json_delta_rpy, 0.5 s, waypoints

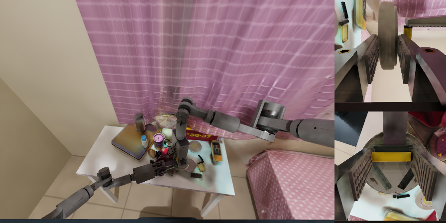R 398 -55 167, 0 -1 -100, 94 33 0, 43. L 391 -26 134, 32 -95 0, 1 1 100, 21. Base. Camera 58 0 825, 73 0 -68, 0 -100 0

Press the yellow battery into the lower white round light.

{"right": {"position": {"x": 0.6, "y": -0.5, "z": -4.2}, "rotation": {"roll": -0.4, "pitch": 0.4, "yaw": 0.5}, "grip": 0.47}, "left": {"position": {"x": -0.2, "y": -0.1, "z": -0.1}, "rotation": {"roll": 0.0, "pitch": 0.1, "yaw": 0.0}, "grip": 0.00}}
